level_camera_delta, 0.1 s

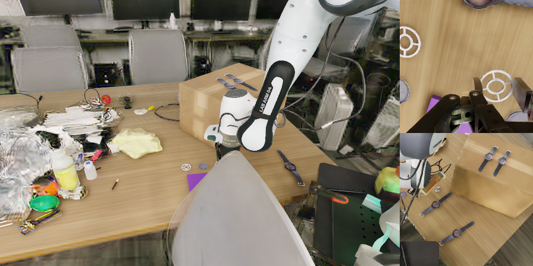R 119 654 694, 1 100 -1, 50 -1 -87, 36. Camera 700, 2 55 83, 100 -3 0

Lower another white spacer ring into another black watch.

R536492514500491501464
